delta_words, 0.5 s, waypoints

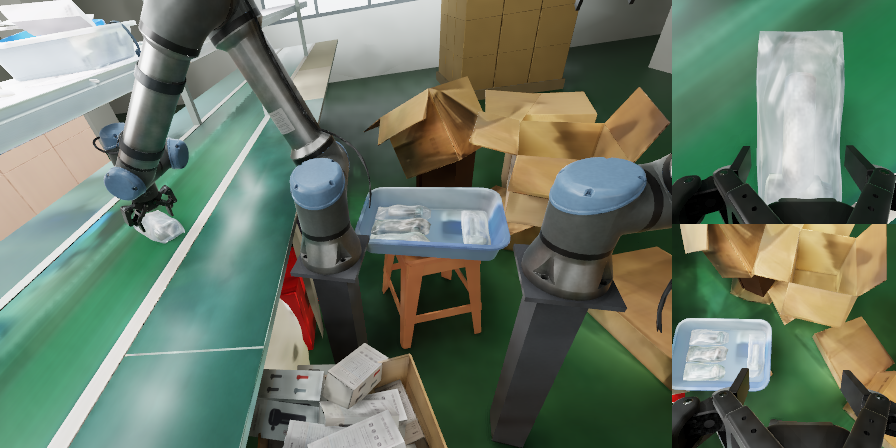R 548 109 819, 12 87 48, 96 1 -26, 87. L -636 506 822, -21 97 16, 62 0 79, 88. Camera 543, -8 58 81, 99 14 0

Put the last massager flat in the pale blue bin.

R open 1 L left 4 down 23 away 4 tipaway 0
